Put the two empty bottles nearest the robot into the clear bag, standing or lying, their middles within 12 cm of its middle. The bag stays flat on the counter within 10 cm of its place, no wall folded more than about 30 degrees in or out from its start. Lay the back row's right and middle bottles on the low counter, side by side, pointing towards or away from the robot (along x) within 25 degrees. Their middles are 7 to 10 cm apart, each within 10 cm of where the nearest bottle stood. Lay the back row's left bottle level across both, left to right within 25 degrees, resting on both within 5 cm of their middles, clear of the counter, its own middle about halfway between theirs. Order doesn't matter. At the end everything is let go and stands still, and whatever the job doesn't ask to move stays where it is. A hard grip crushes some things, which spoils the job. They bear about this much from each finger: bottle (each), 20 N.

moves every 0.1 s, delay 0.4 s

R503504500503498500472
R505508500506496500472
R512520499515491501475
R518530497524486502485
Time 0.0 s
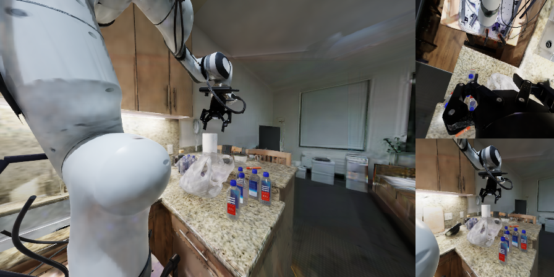C503 R506506387480596480409489540088e455437301

R522539493532482503495
R523544489537479503500
R523546488540477502500
R521546489541476502500
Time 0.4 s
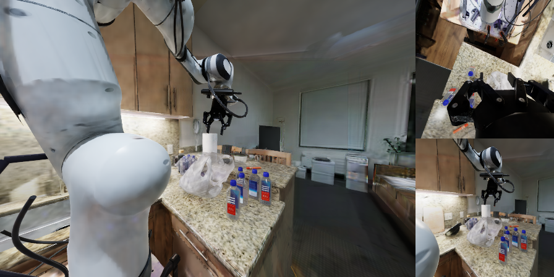C503 R510511389481597487406486532060e455437299

R520546491542476502500
R520546494542476501500
R521544497541477501500
R515531499529484500500
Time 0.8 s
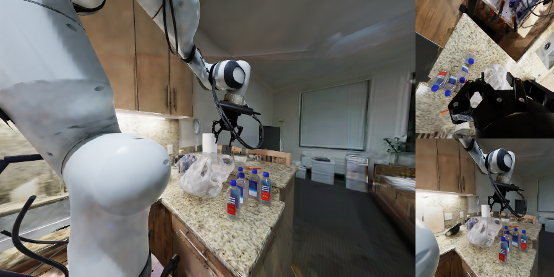C503 R520525387476595518403475503060e455437291

R518531502527484499500
R515521506520488498500
R520527506524486499500
R523531503526484500500
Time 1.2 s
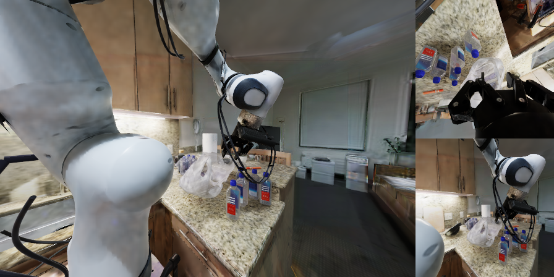C503 R526538383465581547407476471060e459438287

R523525502521486499500
R527527501519487498500
R526526503518487498500
R523522505515488498500
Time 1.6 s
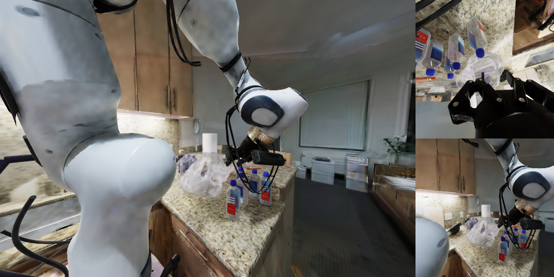C503 R528545384456566561413485454060e468438294

R521521503511491498500
R517515502506494498500
R513507502504496498500
R510499503503498499500
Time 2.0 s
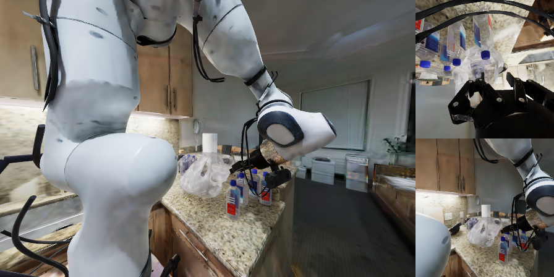C503 R532552383449553568418495442060e476440311

R508494503503499499500
R507493502503500499500
R506493502503500499500
R505495501
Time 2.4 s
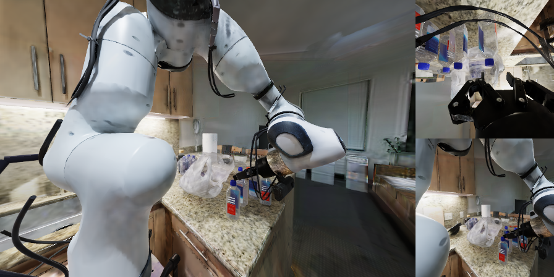C503 R535557383446552566422498438060e482443323

R502497501
hold
hold
R499501501
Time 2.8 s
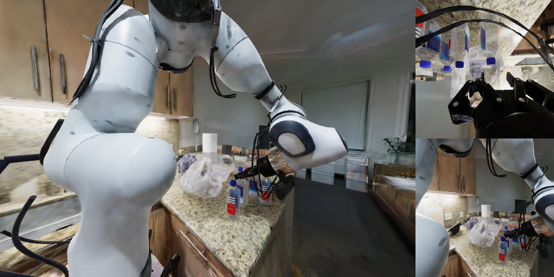C503 R537556384446551567422500438060e482444324

hold
hold
hold
hold
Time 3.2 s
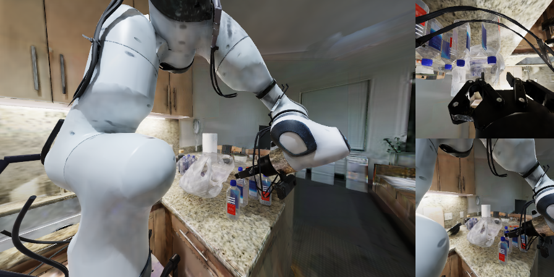C503 R537555384446550567422500437060e482444324

R498506504
R495511509
R490521516
R486530521
R483537524
R482540524
R485534519
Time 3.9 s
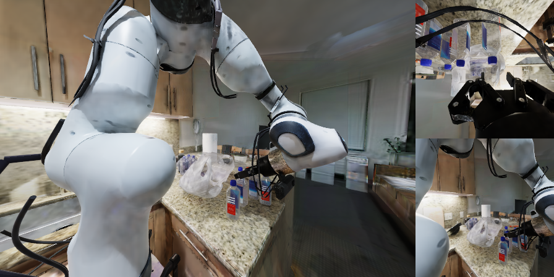C503 R536556386446549568422500437060e483445326

R489527514
R494516507499501498470
R498508502499501498470
R500503500499501498473
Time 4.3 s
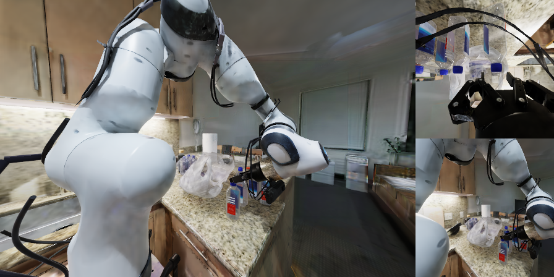C503 R531566394445549568422500437060e484448332

R500501500499501498483
R500501500499501498493
hold
hold
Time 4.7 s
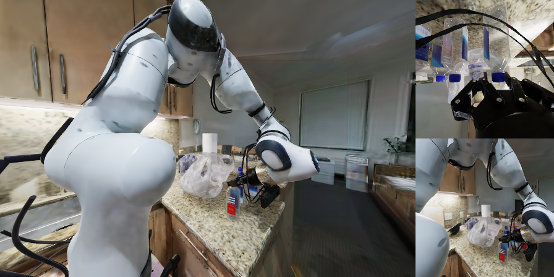C503 R529570396445549567422499437038e485450336

hold
hold
R498501498
R498501498
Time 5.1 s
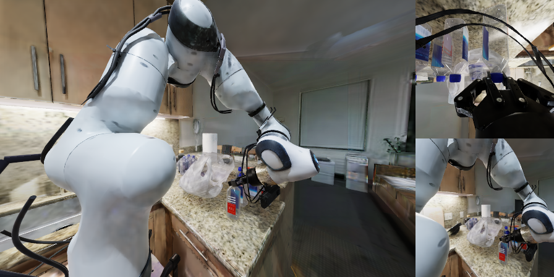C503 R530570396445549568422500437031e485449336

R499500498
R498493500
R497486502
R494465507
